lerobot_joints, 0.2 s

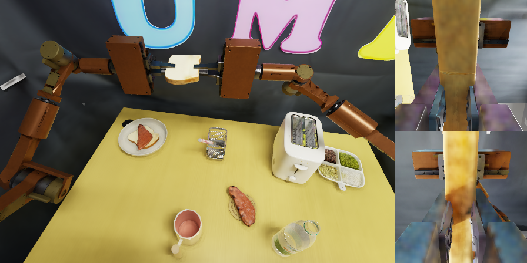R joints -14 57 54 -87 124 41 26, 763 -4 403, 9 100 0, 1 0 -100, 8. L joints 3 80 -81 -69 -100 73 -35, 769 72 402, -10 -100 0, 0 0 100, 8. Base. Head 0 50. Camera 295 -1 686, 65 0 -76, -1 -100 -1
{"right_j1.pos": -13.7, "right_j2.pos": 57.2, "right_j3.pos": 54.4, "right_j4.pos": -86.5, "right_j5.pos": 124.0, "right_j6.pos": 40.8, "right_j7.pos": 25.5, "right_grip.pos": 9, "left_j1.pos": 2.9, "left_j2.pos": 79.6, "left_j3.pos": -81.1, "left_j4.pos": -69.5, "left_j5.pos": -100.1, "left_j6.pos": 73.1, "left_j7.pos": -35.3, "left_grip.pos": 10, "forward.pos": 0.0, "left.pos": 0.0, "turn_left.pos": 0.0, "pan.pos": 0.0, "tilt.pos": 49.9}

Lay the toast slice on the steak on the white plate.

{"right_j1.pos": -13.7, "right_j2.pos": 57.2, "right_j3.pos": 54.4, "right_j4.pos": -86.5, "right_j5.pos": 124.0, "right_j6.pos": 40.8, "right_j7.pos": 25.2, "right_grip.pos": 57, "left_j1.pos": 2.9, "left_j2.pos": 79.6, "left_j3.pos": -81.1, "left_j4.pos": -69.5, "left_j5.pos": -100.1, "left_j6.pos": 73.1, "left_j7.pos": -35.7, "left_grip.pos": 2, "forward.pos": 0.0, "left.pos": 0.0, "turn_left.pos": 0.0, "pan.pos": 0.0, "tilt.pos": 50.0}
